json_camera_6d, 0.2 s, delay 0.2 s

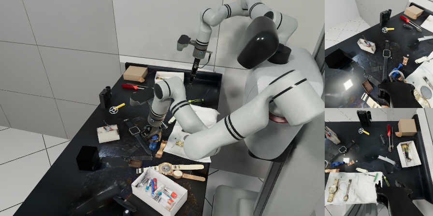R 145 -136 1263, -16 75 64, 27 -59 76, 62. L -55 124 1047, -21 57 79, 79 -37 48, 6. Camera 804, -1 -79 -61
{"right": {"position": [0.145, -0.136, 1.263], "rotation": [-0.949, -0.296, 0.111, 0.272, -0.585, 0.764], "gripper": 0.062}, "left": {"position": [-0.055, 0.124, 1.047], "rotation": [-0.571, -0.733, 0.370, 0.792, -0.374, 0.482], "gripper": 0.006}}

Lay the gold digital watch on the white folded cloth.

{"right": {"position": [0.145, -0.136, 1.263], "rotation": [-0.949, -0.295, 0.110, 0.271, -0.586, 0.764], "gripper": 0.063}, "left": {"position": [-0.013, 0.106, 1.071], "rotation": [-0.508, -0.760, 0.405, 0.840, -0.332, 0.430], "gripper": 0.000}}
